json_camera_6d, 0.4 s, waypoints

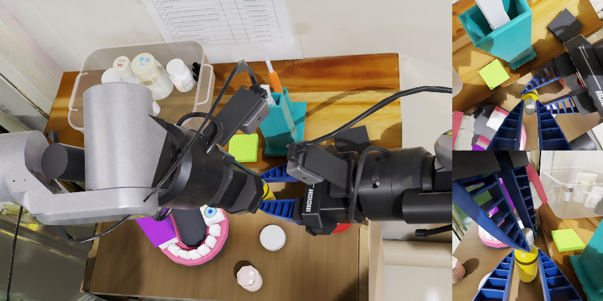R 52 61 772, -81 8 58, 20 -89 40, 31. L 34 44 738, 49 14 86, 75 44 -50, 18. Camera 717, -28 -44 -85
{"right": {"position": [0.052, 0.061, 0.772], "rotation": [-0.552, -0.441, -0.707, 0.201, -0.894, 0.401], "gripper": 0.031}, "left": {"position": [0.034, 0.044, 0.738], "rotation": [0.443, -0.889, -0.111, 0.751, 0.436, -0.496], "gripper": 0.018}}

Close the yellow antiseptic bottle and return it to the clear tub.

{"right": {"position": [0.053, 0.060, 0.773], "rotation": [-0.557, -0.425, -0.713, 0.149, -0.896, 0.418], "gripper": 0.000}, "left": {"position": [0.034, 0.044, 0.740], "rotation": [0.628, -0.739, -0.243, 0.549, 0.643, -0.534], "gripper": 0.000}}
